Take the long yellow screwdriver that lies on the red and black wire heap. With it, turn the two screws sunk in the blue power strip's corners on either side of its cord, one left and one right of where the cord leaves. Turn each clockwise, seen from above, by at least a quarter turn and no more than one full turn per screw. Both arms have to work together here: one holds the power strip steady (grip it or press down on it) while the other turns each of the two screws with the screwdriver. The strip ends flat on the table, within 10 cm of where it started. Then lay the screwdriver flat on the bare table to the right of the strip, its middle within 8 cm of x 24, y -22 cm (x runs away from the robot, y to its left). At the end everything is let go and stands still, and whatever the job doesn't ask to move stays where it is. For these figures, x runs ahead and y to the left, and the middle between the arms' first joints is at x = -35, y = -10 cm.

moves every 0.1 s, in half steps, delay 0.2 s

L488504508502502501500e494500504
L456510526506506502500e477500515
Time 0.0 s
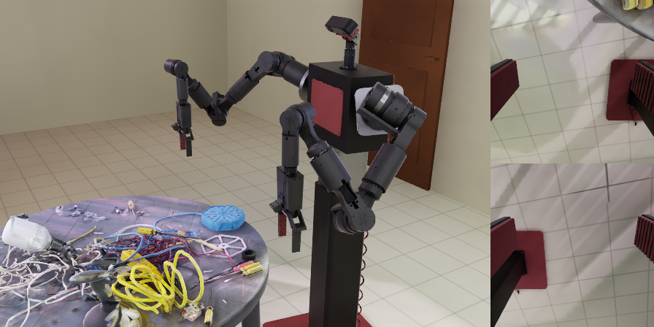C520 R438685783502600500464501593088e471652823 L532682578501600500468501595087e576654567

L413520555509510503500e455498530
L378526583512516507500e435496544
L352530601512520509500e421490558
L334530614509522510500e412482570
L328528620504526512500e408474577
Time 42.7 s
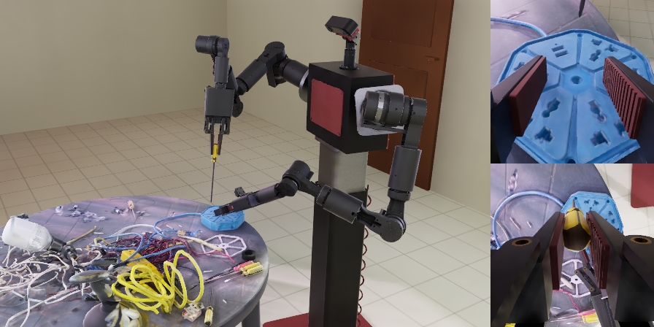C520 R474650690491599487597512522017e486623751 L480697672444551565576500565048e607674593

R500498496505482517490 L501478485
R501498496503488510490 L500482489
R501498496503488510490 L500482489
R500500496503484514490e486488508 L499478485
R500500494503484516490e484488509 L499474485
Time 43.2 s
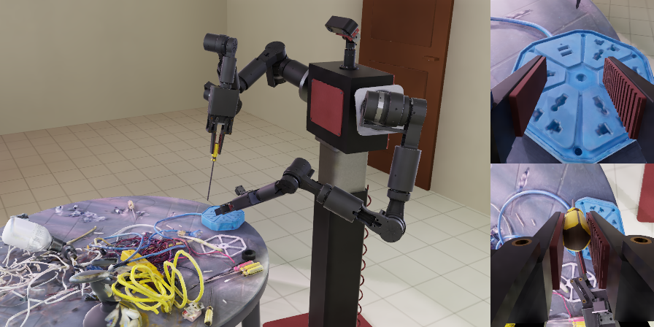C520 R474650690483598489592520534017e485621751 L481695669444552564576500565048e606673591

R499500497503488510490 L500482489
R501502498505488510490 L500482489
R500502496503484514490 L499478485
R500502496503484516490 L497474484
R499502497503488510490 L500482489
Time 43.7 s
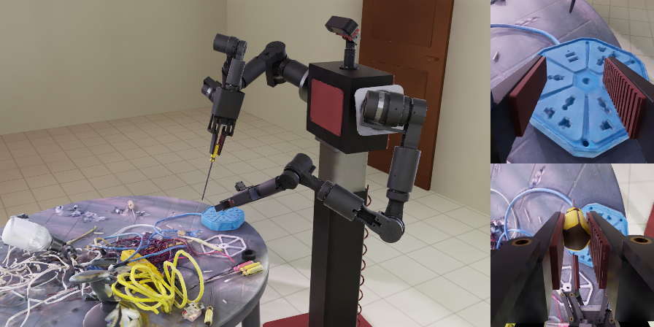C520 R474650689474596490585528544017e483619752 L481690666444552564576500565048e605672589

R499504497505484515490e488492508 L500492496
R499508497507476522490e485492512
R496510500508472524490
R495512502507472526490
R493516502506472525490
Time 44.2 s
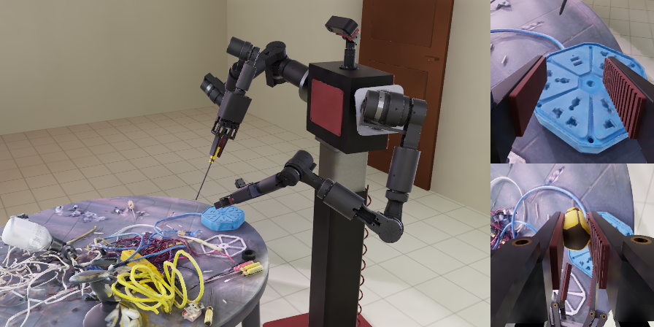C520 R474652688461591488569538561017e481619754 L481687664444552564576500565048e604672587

R492518504506472524490
R491520507508474524490
R491520507507474526490
R490522509508472524490
R488524510508472524490
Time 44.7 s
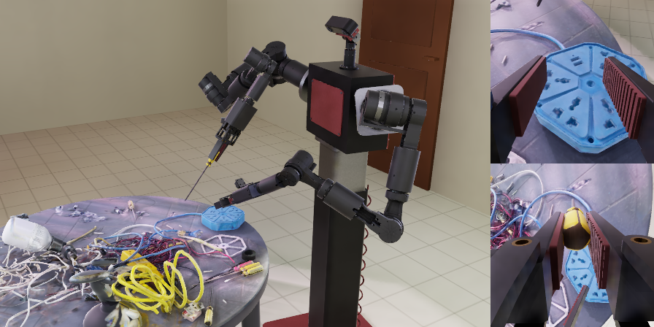C520 R472655689446582481544546577017e478620758 L481687664444552564576500565048e604672587

R485524512506474524490
R485522512505476521490
R488516508505484515490e475488527
R488516510505484515490e473482526
R483518511505480517490
